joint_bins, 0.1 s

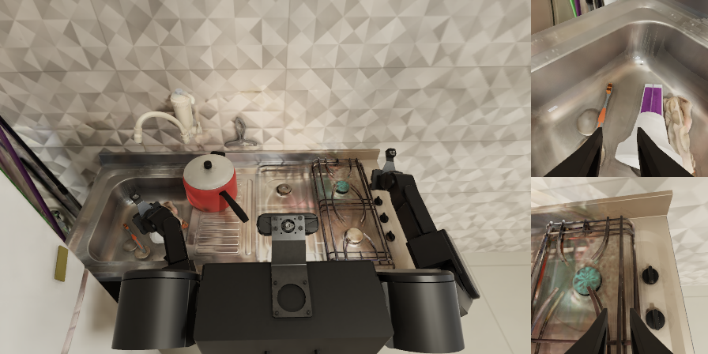R joints -30 36 18 -77 -47 -7 49, 587 -364 270, 74 9 -66, 1 -99 -14, 19. L joints 20 -5 18 74 -4 31 -40, 493 470 184, 52 64 -57, 78 -63 1, 31. Camera -188 34 1092, 69 0 -72, -1 -100 0

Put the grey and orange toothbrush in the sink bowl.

128 128 128 128 128 128 128 51 128 128 128 128 128 128 128 82
